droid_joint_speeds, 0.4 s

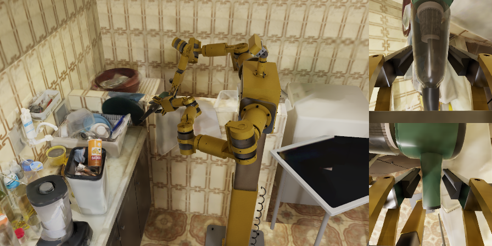R joints -16 59 47 -102 61 130 78, 450 -305 273, 27 -7 -96, -25 -97 0, 42. L joints 13 106 10 -58 -23 52 -2, 554 -206 268, 67 -55 -50, -51 15 -85, 57. Camera 116 1552 1377, 11 -82 -56, -99 -14 0

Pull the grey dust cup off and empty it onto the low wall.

[0.06, -0.20, -0.09, -0.02, 0.14, -0.10, -0.08, 1.00, -0.03, -0.23, 0.02, -0.29, 0.07, -0.04, -0.11, 0.83]
